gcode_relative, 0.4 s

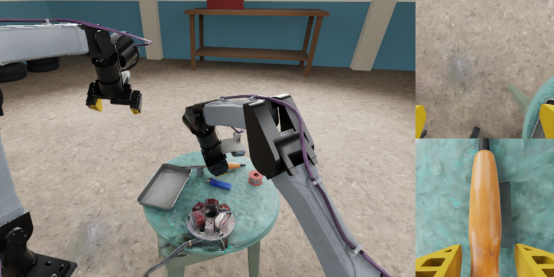R 421 -26 27, 34 -18 -92, -86 -46 -23, 39. L 401 291 216, 39 25 -89, 29 -95 -14, 92. Camera -172 -115 513, 83 18 -53, 21 -98 0

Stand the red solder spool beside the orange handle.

T1 G91 G1 X-15.0 Y-65.6 Z38.5 A-3.2 B3.6 C17.8 S68.4
T2 G91 G1 X0.0 Y0.0 Z0.0 A0.0 B0.0 C0.0 S93.0
